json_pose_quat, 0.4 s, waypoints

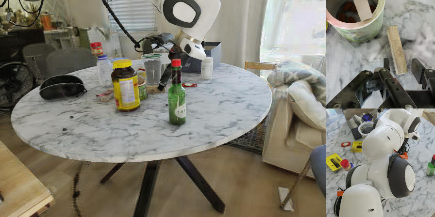R 641 -210 27, -20 47 -86, 93 36 -2, 40. Camera 85 -659 280, 70 56 -44, 61 -79 -5
{"arm": {"position": [0.641, -0.210, 0.027], "rotation": [0.225, -0.547, -0.794, -0.142], "gripper": 0.040}}

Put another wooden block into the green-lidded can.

{"arm": {"position": [0.644, -0.210, 0.021], "rotation": [0.216, -0.542, -0.799, -0.145]}}
